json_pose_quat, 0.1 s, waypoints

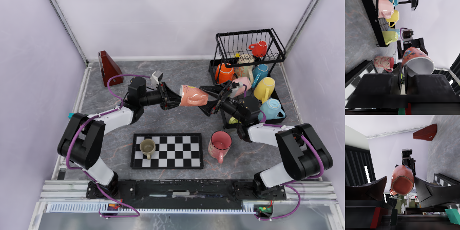R 315 -64 257, 60 79 10, -8 18 -98, 86. L 311 5 224, 29 -95 -15, -2 -16 99, 7. Camera -171 20 942, 50 3 -87, 1 -100 -3
{"right": {"position": [0.315, -0.064, 0.257], "rotation": [0.720, -0.615, 0.268, -0.176], "gripper": 0.086}, "left": {"position": [0.311, 0.005, 0.224], "rotation": [0.641, 0.753, 0.086, 0.119], "gripper": 0.007}}

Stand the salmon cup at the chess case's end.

{"right": {"position": [0.313, -0.063, 0.253], "rotation": [0.714, -0.625, 0.255, -0.186], "gripper": 0.087}, "left": {"position": [0.310, 0.005, 0.227], "rotation": [0.643, 0.752, 0.101, 0.104], "gripper": 0.000}}
